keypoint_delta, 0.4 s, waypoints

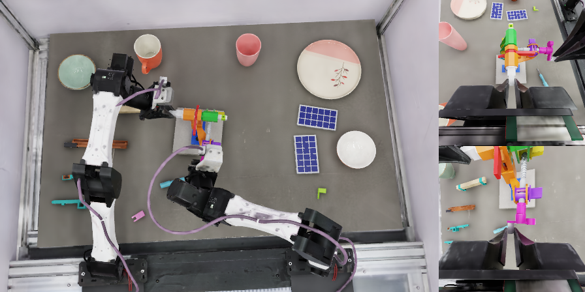R -70 1306 275, -11 62 78, 96 26 -7, 14. L -141 1258 435, 85 53 -9, -9 -3 -100, 13. Camera 1441, 0 97 26, 100 0 0

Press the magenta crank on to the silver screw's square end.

R495500500515505499488497501 L500500500501500513499500488
